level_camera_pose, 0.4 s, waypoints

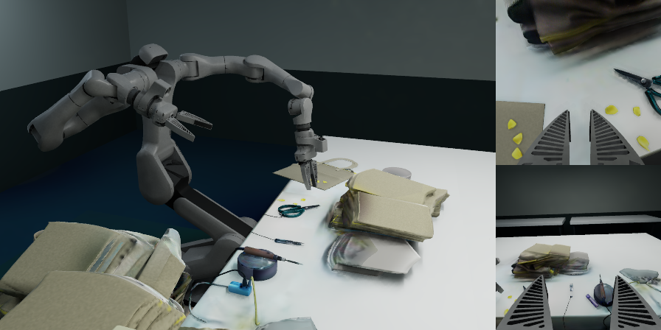R -152 423 1473, 87 38 -31, -35 3 -94, 119. L 268 763 1841, 16 98 -12, -64 1 -76, 36. Camera 808, 0 34 94, 100 0 0
R462606618587538469465503406119 L567691710516598488436501424036

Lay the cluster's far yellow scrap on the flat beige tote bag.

L558695697513598488433500426037
